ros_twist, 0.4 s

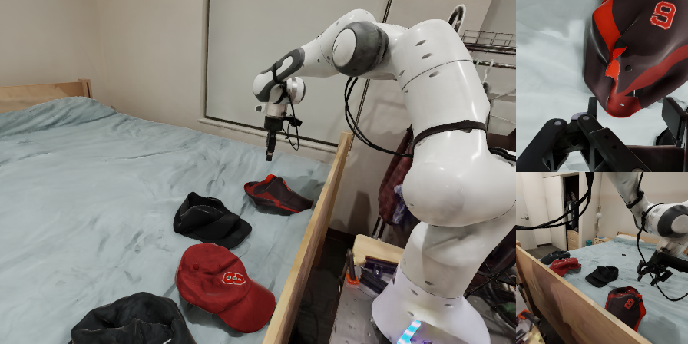R 534 -444 170, -3 13 -99, -41 90 13, 64. Camera 163 505 573, 36 -83 -42, -89 -44 10

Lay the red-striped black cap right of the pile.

twist: {linear: {x: -0.017, y: 0.018, z: 0.112}, angular: {x: -0.24, y: 0.08, z: -0.16}}
gripper: {position: 0.088}
